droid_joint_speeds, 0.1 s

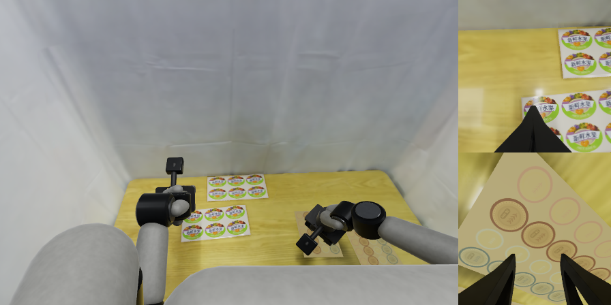R joints -1 57 -39 -114 -66 2 -65, 381 -213 14, 10 -9 -99, 76 65 2, 41. L joints 31 13 2 -143 7 70 2, 446 210 135, 65 0 -76, 1 -100 0, 0. Torso joints 705. Base. Camera 63 64 704, 70 1 -71, 0 -100 -1

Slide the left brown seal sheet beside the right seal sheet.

[0.04, 0.12, -0.05, -0.08, -0.01, -0.01, 0.02, 0.53, 0.00, 0.00, 0.00, 0.00, 0.00, 0.00, 0.00, 1.00, 0.000, 0.000, 0.000, 0.00]
